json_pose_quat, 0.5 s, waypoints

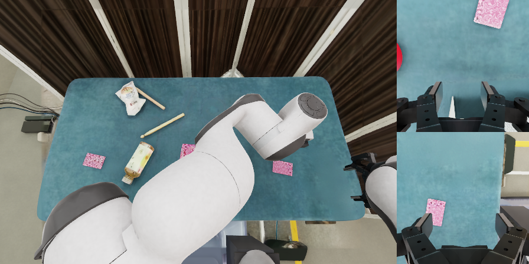R 304 -478 269, -1 -2 -100, -100 -1 1, 73. L 446 -266 150, 0 1 -100, -100 -6 0, 45. Camera 239 -22 846, 35 1 -94, 2 -100 0
{"right": {"position": [0.304, -0.478, 0.269], "rotation": [0.011, 0.712, -0.702, 0.000], "gripper": 0.073}, "left": {"position": [0.446, -0.266, 0.150], "rotation": [0.004, -0.729, 0.684, 0.001], "gripper": 0.045}}

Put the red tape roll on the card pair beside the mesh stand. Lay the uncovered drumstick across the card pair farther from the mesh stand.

{"right": {"position": [0.450, -0.372, 0.193], "rotation": [0.007, 0.710, -0.704, -0.002], "gripper": 0.044}, "left": {"position": [0.515, -0.088, 0.152], "rotation": [0.001, -0.798, 0.602, 0.002]}}
